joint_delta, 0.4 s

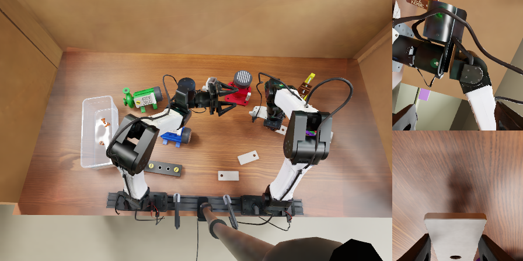R joints 0 115 77 -56 18 -68, 339 -304 48, -8 -30 -95, 92 -38 4, 39. L joints -28 108 59 46 55 -107, 360 -95 245, 13 -99 -2, 35 3 94, 63. Camera -37 23 930, 36 2 -93, 4 -100 -1

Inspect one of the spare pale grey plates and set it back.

R502531482527522481490 L500500500500500500501
